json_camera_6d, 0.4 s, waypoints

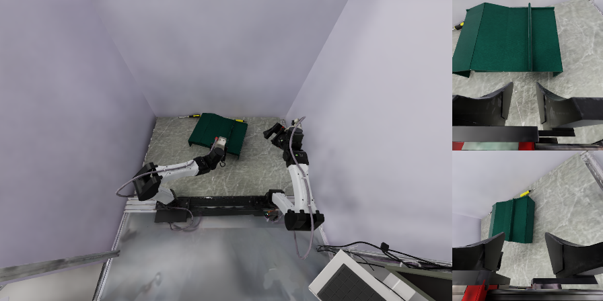R 255 -84 816, -10 -57 82, 81 43 40, 87. L -38 4 916, 24 -54 81, 96 27 -11, 48. Camera 965, 3 -51 -86
{"right": {"position": [0.255, -0.084, 0.816], "rotation": [0.574, -0.703, -0.419, 0.812, 0.426, 0.398], "gripper": 0.087}, "left": {"position": [-0.038, 0.004, 0.916], "rotation": [0.160, -0.798, -0.581, 0.957, 0.270, -0.107], "gripper": 0.048}}

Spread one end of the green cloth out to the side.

{"right": {"position": [0.255, -0.084, 0.816], "rotation": [0.574, -0.703, -0.419, 0.812, 0.426, 0.398], "gripper": 0.087}, "left": {"position": [-0.028, -0.008, 0.908], "rotation": [0.139, -0.776, -0.615, 0.959, 0.260, -0.111], "gripper": 0.048}}
